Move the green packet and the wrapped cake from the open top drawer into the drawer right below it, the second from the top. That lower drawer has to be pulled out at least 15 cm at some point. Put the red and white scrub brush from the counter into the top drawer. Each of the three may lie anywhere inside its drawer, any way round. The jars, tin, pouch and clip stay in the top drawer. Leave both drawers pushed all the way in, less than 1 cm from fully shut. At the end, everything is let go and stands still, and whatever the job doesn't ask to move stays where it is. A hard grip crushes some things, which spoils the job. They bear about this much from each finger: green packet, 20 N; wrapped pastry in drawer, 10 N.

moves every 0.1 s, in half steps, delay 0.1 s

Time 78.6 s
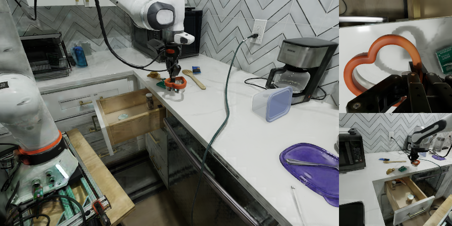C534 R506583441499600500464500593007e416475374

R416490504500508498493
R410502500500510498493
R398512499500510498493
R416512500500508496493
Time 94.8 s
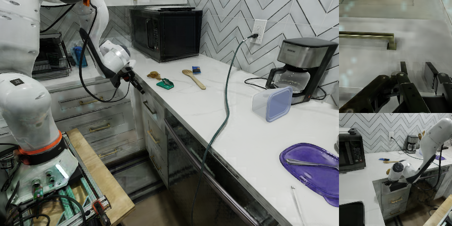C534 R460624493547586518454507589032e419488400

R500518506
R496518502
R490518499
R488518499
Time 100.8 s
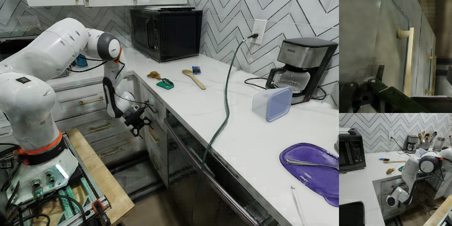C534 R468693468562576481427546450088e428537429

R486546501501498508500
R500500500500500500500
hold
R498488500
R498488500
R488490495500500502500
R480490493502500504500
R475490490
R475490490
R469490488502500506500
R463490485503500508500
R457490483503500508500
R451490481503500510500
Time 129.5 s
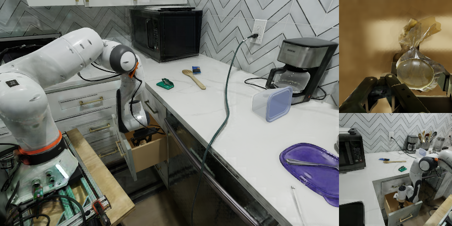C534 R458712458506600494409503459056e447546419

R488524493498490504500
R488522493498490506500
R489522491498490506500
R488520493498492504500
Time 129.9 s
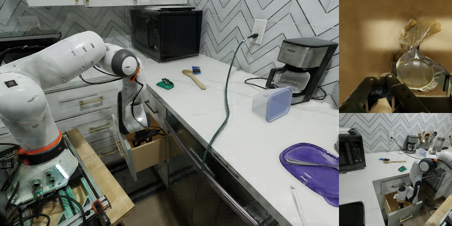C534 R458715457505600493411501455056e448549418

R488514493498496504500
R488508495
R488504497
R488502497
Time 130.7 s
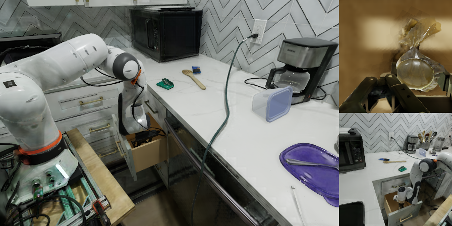C534 R457718457504600493412500453056e449551417

R496498496
R498498498
R498496498
R498496498
R498496498
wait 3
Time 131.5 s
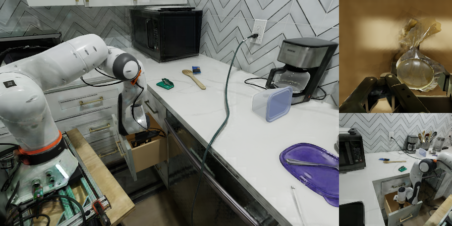C534 R456718456503600492412499453056e449551417

R502496500
R502496500
R502496500500500500520
R500496500500498500520
R500496500500498500518
R500498500500500500509
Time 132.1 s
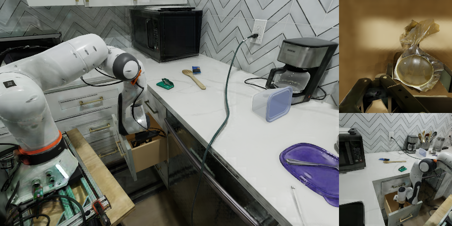C534 R456718456503600492412499453071e449551417

hold
hold
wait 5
R500476506504510494500
R499452514507518490500
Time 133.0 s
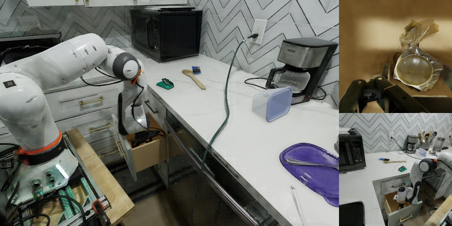C534 R456717456503600492412499453076e449550417

R501424514509522487500
R505402512511520483500
R506382504511516481500
R504372496511510481500
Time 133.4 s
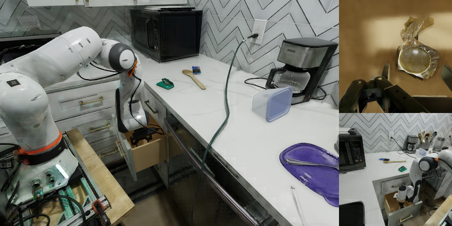C534 R457709458507600496408505462076e443543421

R501362486509502483500
R497356480507496486500
R494350478507494490500
R492346477505494492500
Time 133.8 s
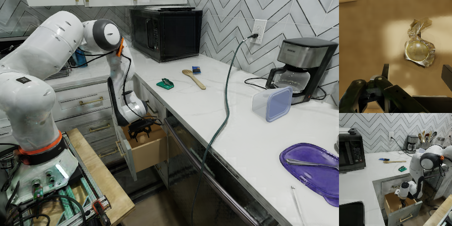C534 R459691458516599500408515463076e431527424

R489338479504498496500
R487332483
R487326481502502498500
R489322479
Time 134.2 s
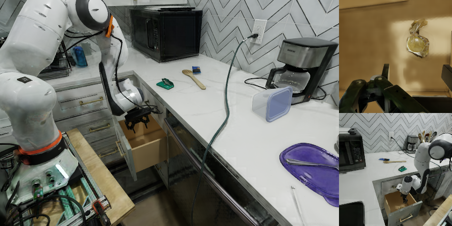C534 R457671457518598503409518463076e427508416

R490322475500502500500
R492324471
R498326468498494502492
R508328468496488502492
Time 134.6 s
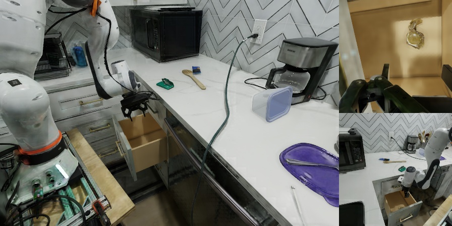C534 R456647456516599503408516466075e425489397

R518328471496482502494
R526330476496478502500
R533330482496476502500
R541332489498474502500
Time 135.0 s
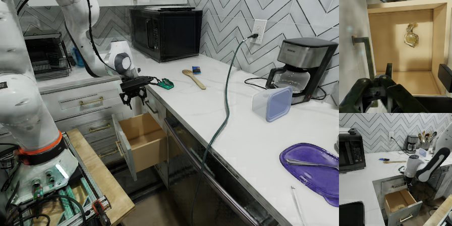C534 R458624452512599502410512459068e413477380

R556340502498474504500
R571346515498474504500
R596362531498472506500
R615376542499472508500
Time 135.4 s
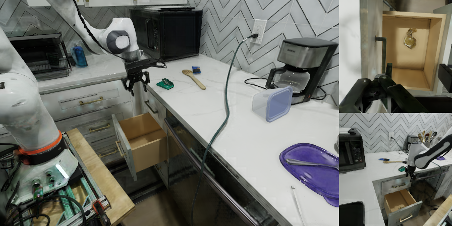C534 R465602450510600500415508448068e400472370

R617404546499476510500
R613426548499478510500
R607444551499480510500
R583466548499486508500
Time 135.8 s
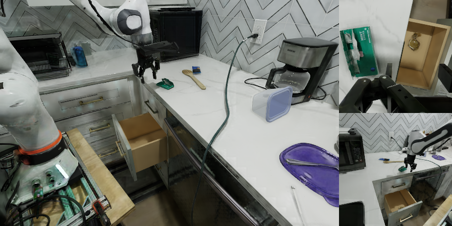C534 R479587452506600500422505437068e402472370

R587474546501486508500
R591478544499484508500
R595478543499484508500
R591480540499486508500
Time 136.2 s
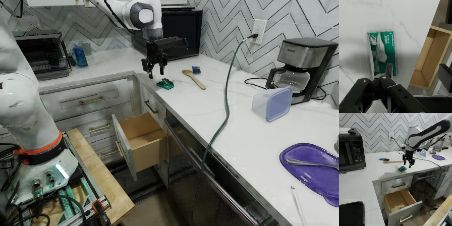C534 R488583456503600500428502431068e410474374

R574502535502490506500
R556518528502494502500
R543528523
R535526520
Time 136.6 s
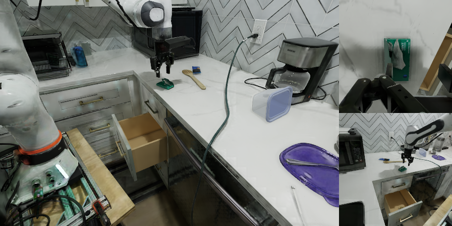C534 R495583458499600499431499428068e416476377

R537520523
R539516523502498496500
R539514523
R541516521502498496500
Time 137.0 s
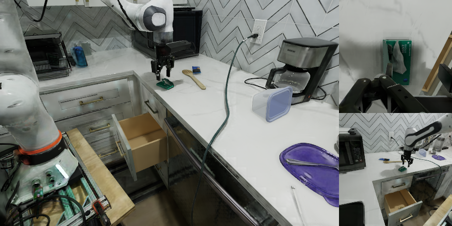C534 R495587458497600498432497427068e419478378

R541516521504498494500
R541510521504498494500
R539506519504500494500
R537500519502500494500
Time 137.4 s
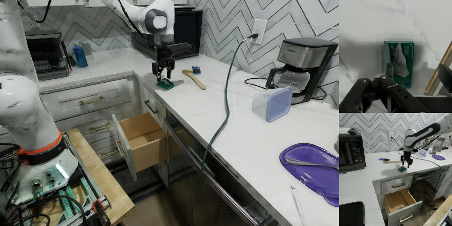C534 R496589458497600498432496427068e420478379

R535498518502500494500
R535498518502500494500
R535498518502500494500
R531500516502500494500
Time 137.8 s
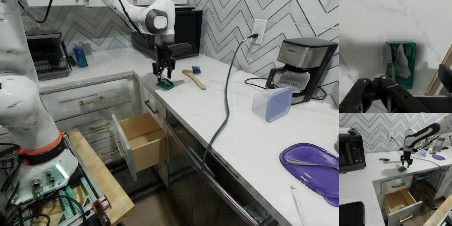C534 R497589459497600499432497427068e421479380

R523502512
R512502507
R504500504
hold
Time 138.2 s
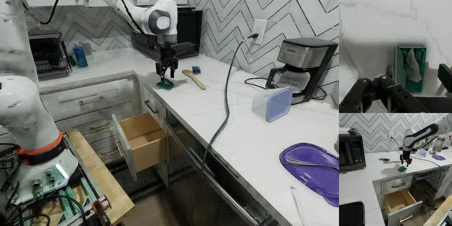C534 R501590461499600500432499427068e423480381

R496498500
R496498498
R496498496
R498498496
